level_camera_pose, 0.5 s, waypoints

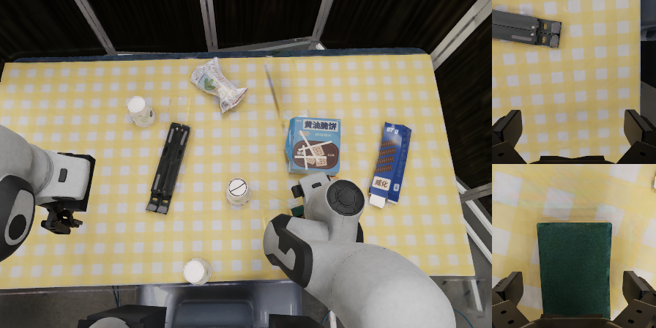R 170 962 129, -3 100 1, 95 3 32, 85. L -334 711 137, 1 100 -2, -5 -2 -100, 85. Camera 1012, 0 96 29, 100 0 0
R543740282497600501595503532085 L417678284501600498495498400085

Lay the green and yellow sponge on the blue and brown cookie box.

R543749283500600500595500533085
